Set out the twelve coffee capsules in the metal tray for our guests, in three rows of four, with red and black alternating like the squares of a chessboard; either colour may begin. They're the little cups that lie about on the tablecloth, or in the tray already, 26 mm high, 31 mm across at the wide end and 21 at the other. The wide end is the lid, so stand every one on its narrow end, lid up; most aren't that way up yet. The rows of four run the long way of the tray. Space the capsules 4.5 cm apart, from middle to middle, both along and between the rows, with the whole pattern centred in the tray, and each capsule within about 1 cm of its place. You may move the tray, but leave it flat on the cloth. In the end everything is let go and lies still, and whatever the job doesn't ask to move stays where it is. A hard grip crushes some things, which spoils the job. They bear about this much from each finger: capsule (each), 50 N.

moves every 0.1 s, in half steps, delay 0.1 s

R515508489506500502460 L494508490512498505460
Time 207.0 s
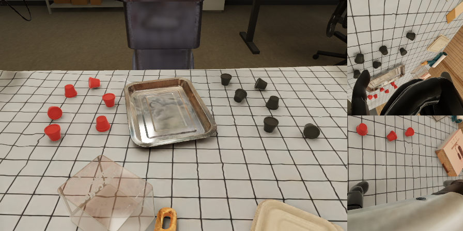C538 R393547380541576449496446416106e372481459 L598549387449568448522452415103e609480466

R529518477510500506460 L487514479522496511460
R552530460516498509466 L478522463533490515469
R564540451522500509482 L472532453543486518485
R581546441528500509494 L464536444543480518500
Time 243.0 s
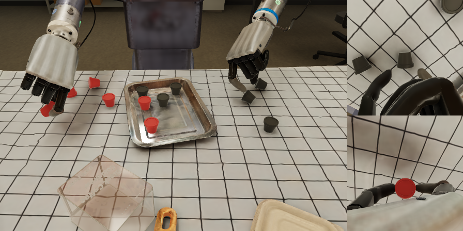C538 R441581354482598490527496404029e426483403 L547582383500600501432500427038e600486437

R610490505512482460490 L494500508477496475500
R610492505514482461490 L494502508479498477500
R612494505516482461490 L496502506485498485500
R608496503516484463490 L498504506490498490500
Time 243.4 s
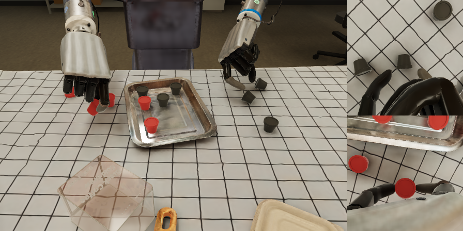C538 R461579355509600497537494407029e423480403 L546582383518597484432500426038e597496439

R608498503518486463490 L502500500494498494500
R610502505522486463490
R610504509524486463490
R610504509524488465490
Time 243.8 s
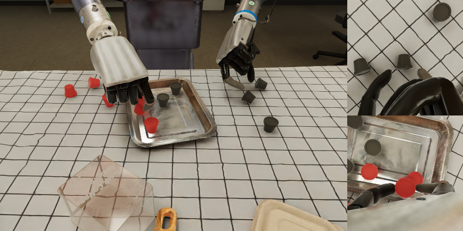C538 R488578355541590515544495410029e422484404 L545582384522595480433500426038e596500440

R600508508523490469490
R590508508523492471490
R562510507517494481490
R542510508508496490490
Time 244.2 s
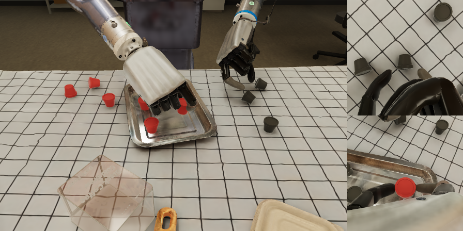C538 R508578356560574531547499412029e425493406 L546582384522596480433500426038e596500440

R520506505504498496490
R506502504
hold
hold
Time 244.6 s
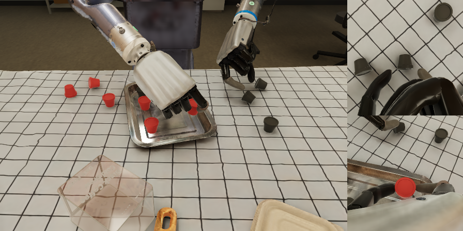C538 R512579356562571534548500412029e427497407 L546582384522596480433500425038e596500440

hold
R498522500 L502522498500492500500
R498544500 L506544494500484500500
R498548504 L502544498502488502500
R500540506 L498534500
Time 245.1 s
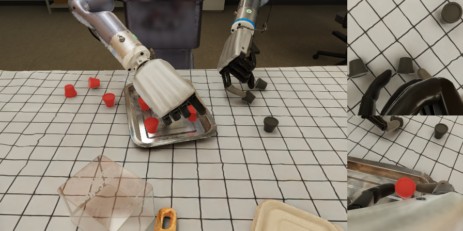C538 R512584356563570534548500412029e428500409 L547587383524595482438500421038e593505441

R500524504498498502514 L498518500500500500484
R500512504498498502507 L496508502500502500484
R498504502500500500510 L496502502500502500478
R498502500500500500509 L498502504500502500485
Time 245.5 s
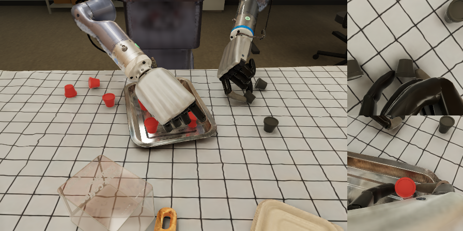C538 R512588356562571534548500413030e431503410 L547591383523596482440500420029e591507441

R498502502500500500506 L498502504500502500486
L498502502502502500486
hold
hold
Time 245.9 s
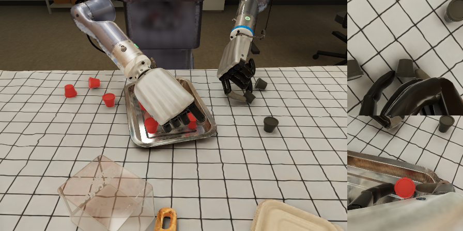C538 R511588356562571534548500412033e430503410 L547591383523595482439500421029e592507441

R502488502 L498488502
R502476502 L498476502
R480454505500502500508 L488456489499504512490
R459444512500502502508 L479442477501508522490
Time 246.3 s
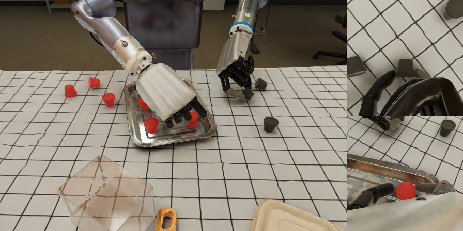C538 R512586357561571534549500413033e429502409 L546589384523596483438501421029e593506441

R435460525500506502506 L462454464505514532490
R416484536496506506500 L448474458508516540490
R400500552498506508500 L440482451514518543490
R394496551496506508500 L434482449518516543490
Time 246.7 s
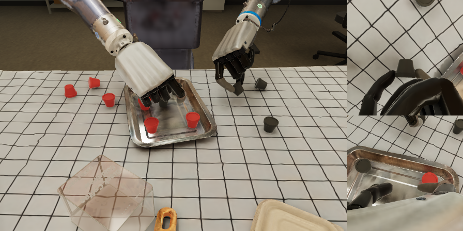C538 R498579366559574532549500413037e414492409 L536582378491599491435487425029e596495436

R392498551496506508500 L434484447520512539490
R394500553496504508500 L432488449524508537490
R391504555496502510500 L428490449529502533490
R391506557496502510500 L426492451531498531490
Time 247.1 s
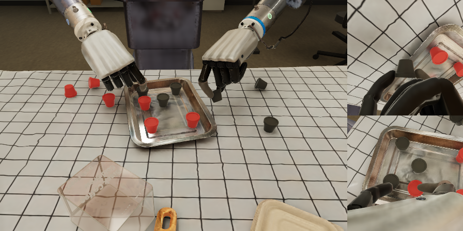C538 R480579376556578529546500411037e401488414 L524580370463592509436481426029e592491428

R393506557494504510500 L426494451535490532490
R393508557494504510500 L428496451537486530490
R404508552496504508500 L432498457535480526490
R412508548496502508500 L438500461529478519490
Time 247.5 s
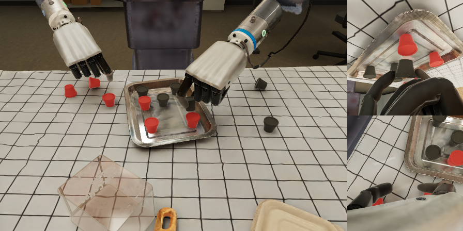C538 R456581389551582525544500410037e387485426 L508580359438573529449490415029e580492417

R436506535498500506500 L453500472523480515490
R453506524498500506500 L469496479518486511490
R478502509 L484496489510492506490
R490500502 L492496494
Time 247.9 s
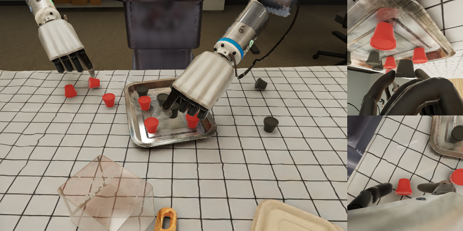C538 R445582396548584523544500410037e382483432 L500580354427561532460500408029e573493414

R496498498 L496496498
L496496498
L498496498
L498496498
L498496498
L498496498
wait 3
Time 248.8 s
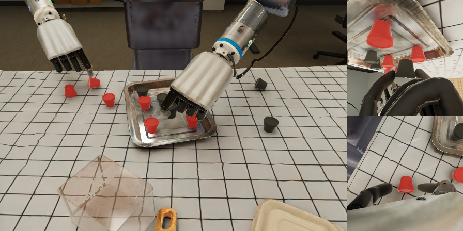C538 R444582396548585523544500410038e382483432 L500580354427560532461501408029e573494414

hold
R502522496 L500520500
R502544494500504500500 L502542502
R508544500 L502548506
R506534502 L502538506
R504518500500500498484 L502522502498502498514
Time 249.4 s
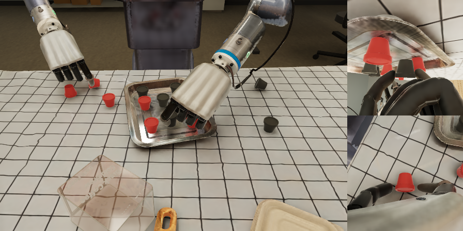C538 R444589395547585522542500409038e383489433 L500586354426560531461500408029e570498415

R504508502500498498484 L500512504500502498508
R504502502500500500478 L500504502500500500511
R504502502500500500484 L502504500500500500509
R504502502502500498485 L502504500500500500506
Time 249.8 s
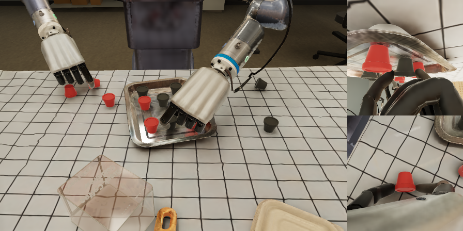C538 R444590395548585522543499410029e384491433 L499588354427560531460500408032e568500415

R504502502502500500485 L502504502
R502502502
hold
R502488502 L502488500
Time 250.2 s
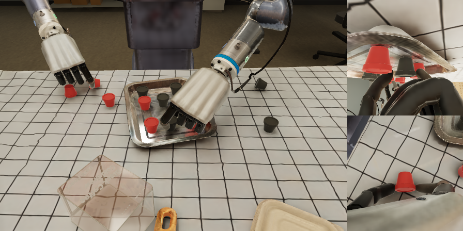C538 R444590395548585522542500409029e384491433 L500588354427561532460500408034e569500415

R502476502 L502476500
R511456488492494504490 L520456509494496492508
R521444479486488507490 L539446524489496483508
R541456468477478511490 L564460545485490479505
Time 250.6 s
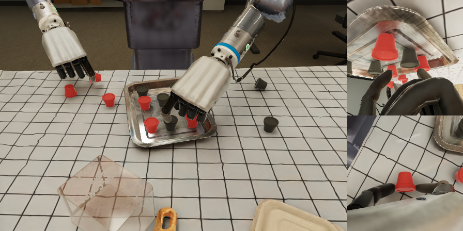C538 R446585395545587522546499411029e383487432 L502582356432567530458498409037e574495416

R554478460471472517490 L586484556477490469500
R568486459469468519490 L599500572480486463500
R576486459467466519490 L607498575478484457500
R576488457467464519490 L609502577480484455500
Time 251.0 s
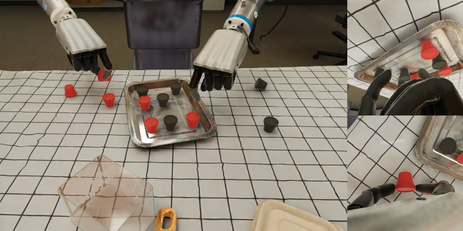C538 R455581389531594512562490422029e387486426 L516579367448584516461493408038e584489420

R574490457467464521490 L609504577482484453500
R574492455465464520490 L605508581486484451500
R576492457465462520490 L600510582490484450500
R576494457465462520490 L591512574494486454500
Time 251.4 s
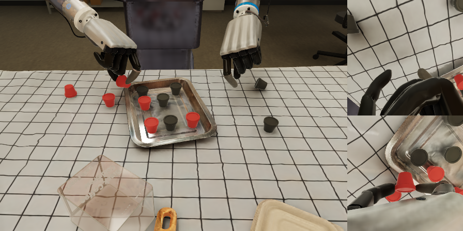C538 R469579380514599494582485445029e396488418 L538579383481598499467492406038e588495426

R576494457465462520490 L581512568498488460500
R576498459465462520490 L560508551499492470500
R576498459465462520490 L538506536499494480500
R570498463467466521490 L517502515498498490500
